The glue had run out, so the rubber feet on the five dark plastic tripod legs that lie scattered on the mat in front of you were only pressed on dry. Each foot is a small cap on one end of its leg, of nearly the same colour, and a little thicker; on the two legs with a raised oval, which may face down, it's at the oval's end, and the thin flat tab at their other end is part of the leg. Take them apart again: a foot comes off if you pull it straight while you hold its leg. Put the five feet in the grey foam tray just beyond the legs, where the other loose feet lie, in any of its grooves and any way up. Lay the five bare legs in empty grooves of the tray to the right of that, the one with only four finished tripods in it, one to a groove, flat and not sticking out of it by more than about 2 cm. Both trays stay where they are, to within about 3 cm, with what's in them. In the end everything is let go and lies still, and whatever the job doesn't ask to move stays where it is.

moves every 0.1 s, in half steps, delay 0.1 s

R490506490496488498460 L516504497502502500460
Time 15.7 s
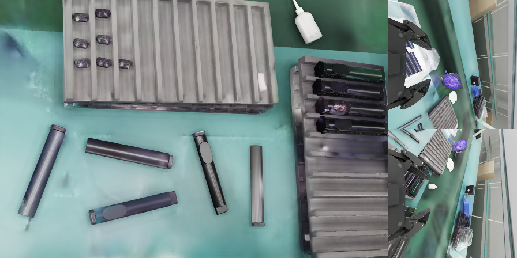C567 R654630324460558571588502548092e631623221 L436632307524560576595502468093e471619198

R481512481492476496460 L532506495502506500460
R464526462485452489460e582470464 L566516489504514496460
R449536446481432483466e606456459 L593520486506518496464
R443550429479418475481 L615528481508522494479e547494438
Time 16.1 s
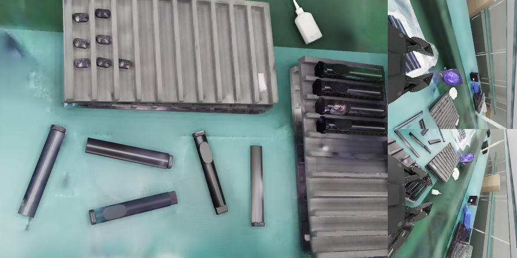C567 R648632319447564556573501568051e639619218 L445633305529558576593502462052e475620195

R434552423479412471489 L627530480508524494488e541484428
R432552423485410469500e594436494 L627536474506524494495
R432550423488408467500e592430504 L633532476506524494500
R434554421494408466500 L631532476506524492500e523472439
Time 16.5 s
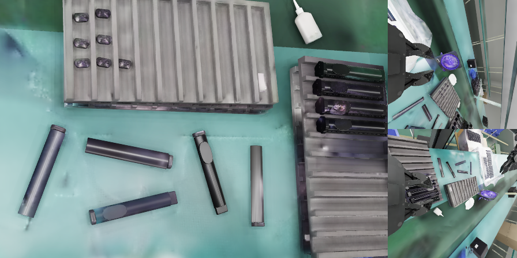C567 R633642303444582506511500599037e659607216 L472639301545552573584502446036e485617182

R432552423498408466500 L631530476508526492500e503468440
R432548425507410468500e555440527 L629536472506526494500
R431544427513408469500e558434537 L631536474504526492500
R432548421517406471500 L631532476504524490500e485478471
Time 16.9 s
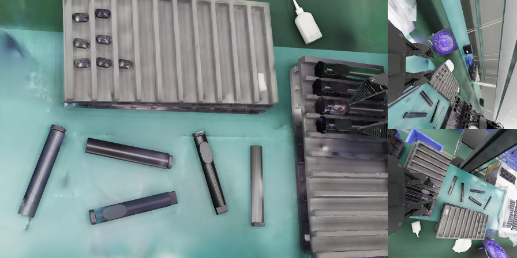C567 R620652289470594482448500586036e670597221 L498645297560545566574502432035e487613173

R430548421519406475500 L631530476506524490500e469478477
R428544425523406481500e514478541 L633534470504528492500
R427544427527406487500e508486540 L633534472504526492500
R439552435526418491500 L633532476504526490500e471502513
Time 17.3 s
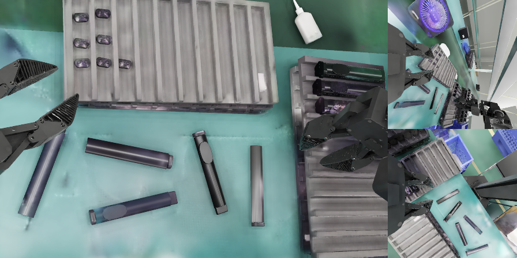C567 R607662275497599490406500535036e673593227 L523651293572539557562501421035e484611171

R443562443520432497500 L633530476504526490500e459508524
R464568464512458499500 L623528474504526492500
R479570477504480500500e488516503 L615524477504522492500
R493554488500494500500e494508506 L581518486502516494500e481514531
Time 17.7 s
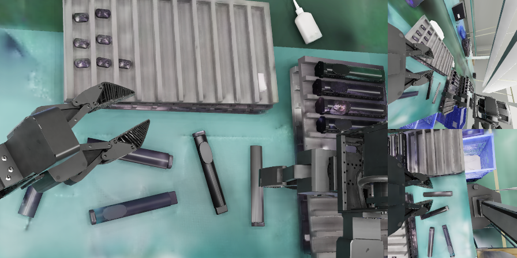C567 R599675268500600500400500502036e671596229 L547656289583533546548501412035e481613175

R498536494 L556510491502510494500e471508527
R502518500 L526506495502506498500
R500506498 L512504495
hold
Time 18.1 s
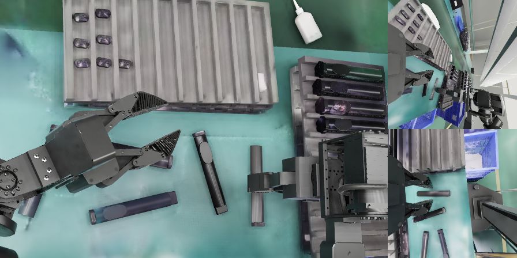C567 R599679267500600500400500501036e670597229 L554657288585531542545500410035e478614179

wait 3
R500504502
R500508504
R500510504
R500508504
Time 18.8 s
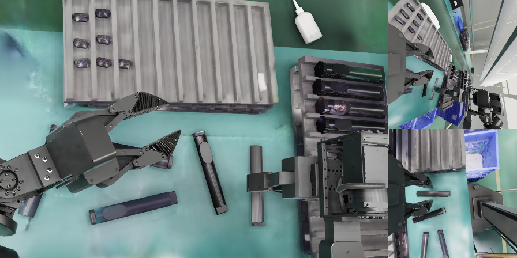C567 R599680267500600500400500501036e670597229 L554658288585531542544500410035e478614179

R500508504
R500508506
R498508506
R498508506
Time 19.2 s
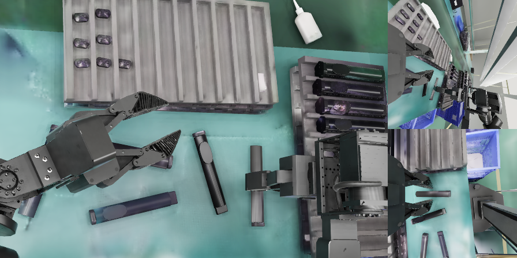C567 R600682268500600499400500501036e669598229 L554658288585530542544500410035e478614179

R500508504
R500508504
R500508506
R500508506
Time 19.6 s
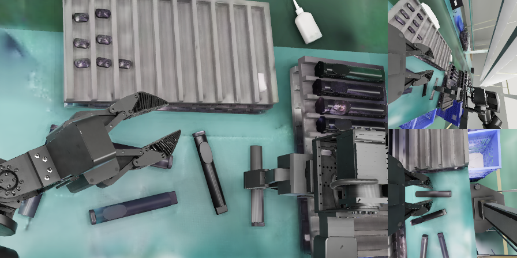C567 R600684269500600499400500501036e669598230 L554658288585530542544500410035e478614179

R500510504
R498510502
R498506500e500498508
R500500500
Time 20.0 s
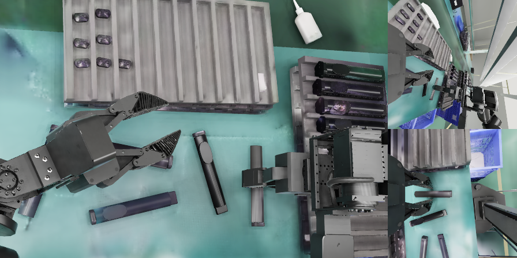C567 R599685269500600500400500501037e668599230 L554658288585530542544500410035e478614179

R500500500
hold
hold
R500500500500500500464
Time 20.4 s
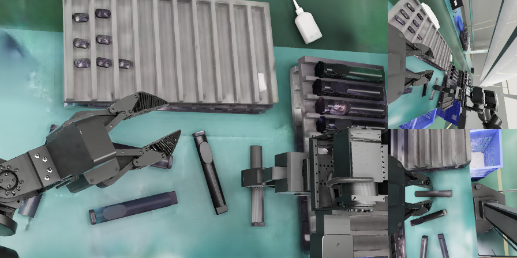C567 R599685269500600500400500501037e669598231 L554658288585530542544500410035e478614179

R500500500500500500464
R498502500500500500473
R498502498500500500481
R498502498500500500481
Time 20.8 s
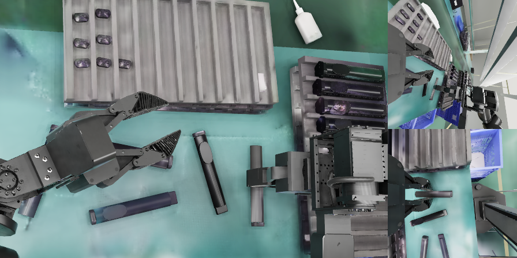C567 R600685270500600500400500501020e669598231 L554658288585530542544500410035e478614179

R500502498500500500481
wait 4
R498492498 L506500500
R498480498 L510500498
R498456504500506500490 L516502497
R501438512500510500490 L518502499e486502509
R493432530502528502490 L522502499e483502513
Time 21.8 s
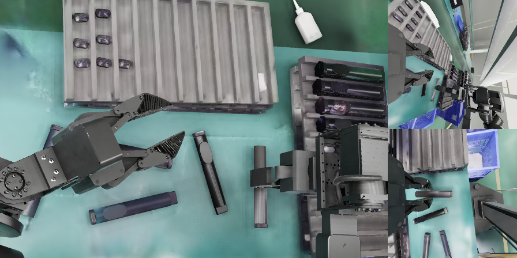C567 R599677269500600499400500505020e669598231 L556658288585530543545500411035e478614179

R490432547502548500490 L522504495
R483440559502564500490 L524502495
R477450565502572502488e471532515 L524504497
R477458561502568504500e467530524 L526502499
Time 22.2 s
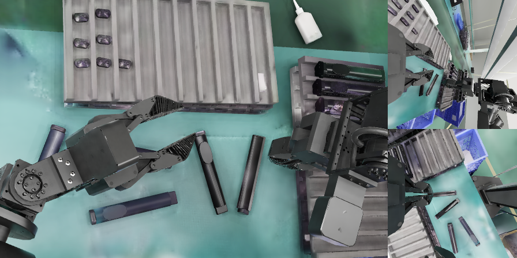C567 R597667279501600499409501541000e667600231 L560658287585530542544500410035e477615180

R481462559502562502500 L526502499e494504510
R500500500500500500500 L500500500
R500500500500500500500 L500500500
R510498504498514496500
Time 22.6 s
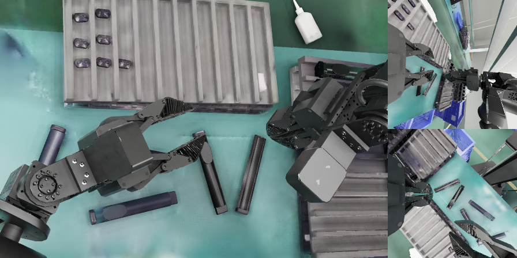C567 R597663285501600499423502563000e663604234 L563658287585530542544500410035e477615182

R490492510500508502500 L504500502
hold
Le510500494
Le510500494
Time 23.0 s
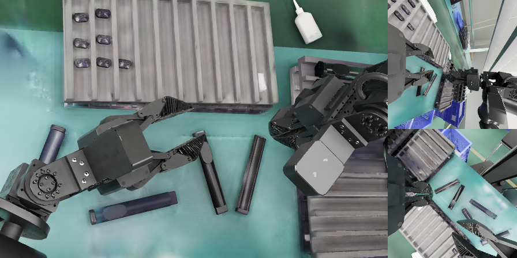C567 R595662286500600499425501566000e662604234 L563658287586530542544500410035e477615182

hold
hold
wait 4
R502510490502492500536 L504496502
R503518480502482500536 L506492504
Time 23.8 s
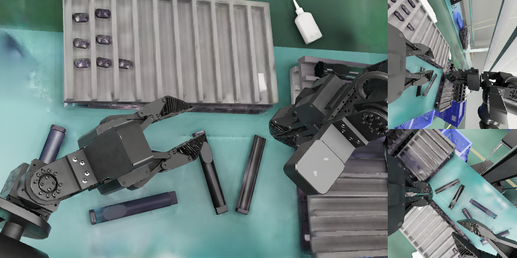C567 R595663286500600500424500565005e664603234 L563658288585531542544500410035e478615182

R506538462500468500530e538460504 L508490504
R506550450498458500512e542452508 L510488504
R511560443498454498500 L510488504e486500509
R510562447498456498500 L510488504e484500511
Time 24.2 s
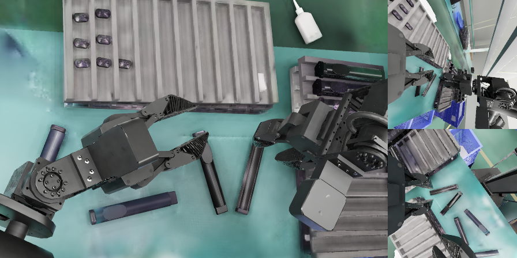C567 R596671278499600501409499541035e669598234 L565657288585531543545500411035e478616182

R508550462498472498500 L510488504
R505536476498484498500 L512486503
R504518490500494500500 L508488504
R502508494 L504494502
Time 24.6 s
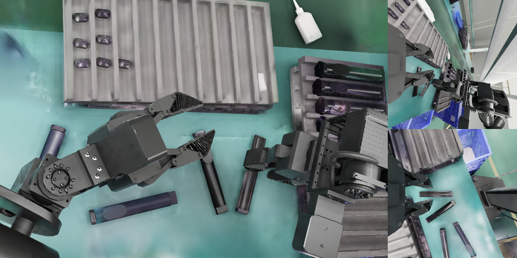C567 R597678273500600500404500528035e670596233 L566656289585531542544500410035e477616183

R502502496
hold
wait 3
R500508500
R498514500500498500500
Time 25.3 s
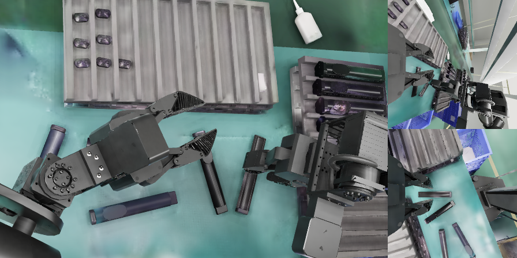C567 R597679273500600500404500528035e670596233 L566655289585531542544500410035e477616183

R498522498
R496526500
R498520500
R498514498
